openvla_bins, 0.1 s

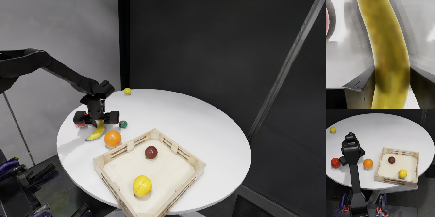R -304 90 714, -13 70 70, 98 1 18, 31. Camera 475, 11 -88 -47

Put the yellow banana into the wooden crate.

128 128 128 128 128 128 69
